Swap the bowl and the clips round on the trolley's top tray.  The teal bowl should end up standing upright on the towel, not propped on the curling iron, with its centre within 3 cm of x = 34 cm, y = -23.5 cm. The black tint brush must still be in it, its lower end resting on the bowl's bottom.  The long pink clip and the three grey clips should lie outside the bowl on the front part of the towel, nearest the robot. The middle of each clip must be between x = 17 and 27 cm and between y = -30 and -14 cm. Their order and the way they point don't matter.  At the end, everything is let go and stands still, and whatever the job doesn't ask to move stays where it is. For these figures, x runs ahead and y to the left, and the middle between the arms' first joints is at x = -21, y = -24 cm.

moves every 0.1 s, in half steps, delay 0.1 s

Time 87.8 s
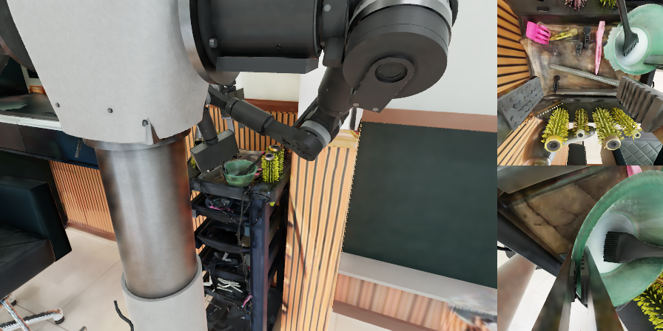C524 R482609470523595523582469547003e540557415 L490580512513599495463500407080e403539495

R497474503
R493474503
R491472505
R489472506
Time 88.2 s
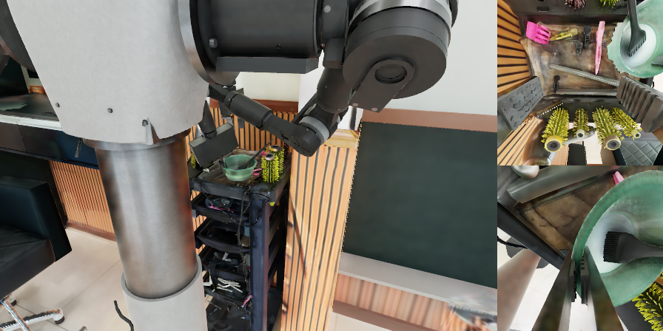C524 R481603470523595522582469547003e539555417 L490580512513599495463500407080e403539495

R489472506
R490472503
R490472503e495474517
R489472506e497472518
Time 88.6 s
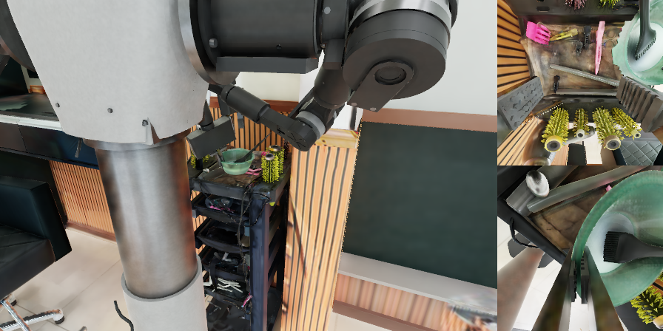C524 R479598471523595523582469547003e537552419 L490580512513599495463500407080e403539495

R493472508
R495484504
R498494501
hold
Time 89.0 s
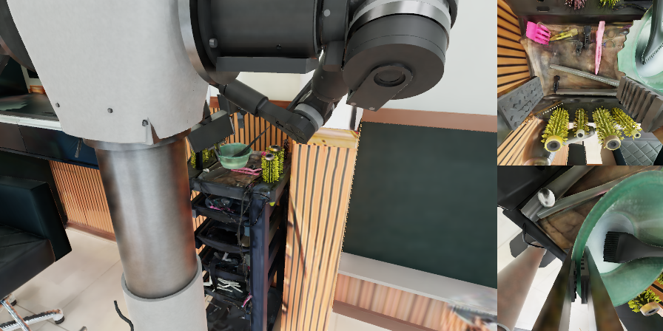C524 R477594472523595523582469548003e536548421 L490580512513599495463500407080e403539495

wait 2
R495498481e496506495
R485490433e493520485
R477480382e487534474
R478476358e485542468
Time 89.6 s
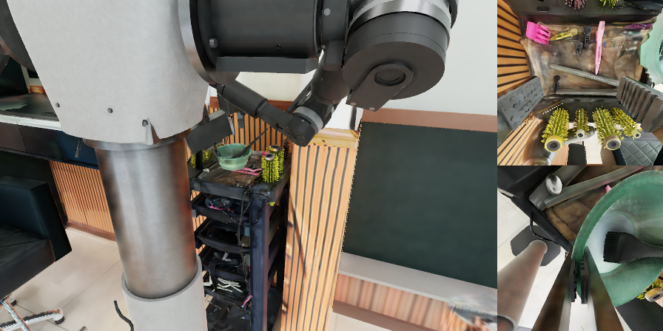C524 R476591463524594523583468547003e535551419 L490580512513599495463500407080e403539495

R486476365e485538468
R493484408e490526478
R496494463e494512489
R498500494
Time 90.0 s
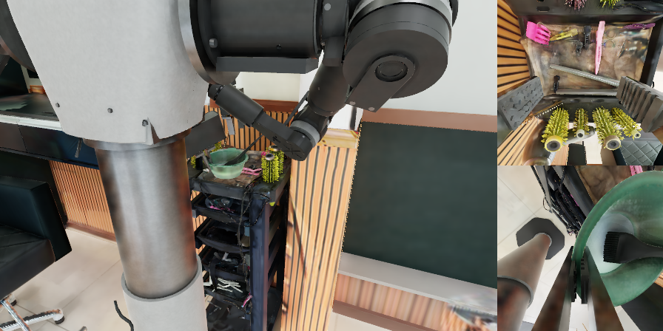C524 R474587440523595523582469547003e533557414 L490580512513599495463500407080e403539495

hold
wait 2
R515504493501504502497e513506497
R548516474501514502497e545516492
R589530451500522500497e581524486
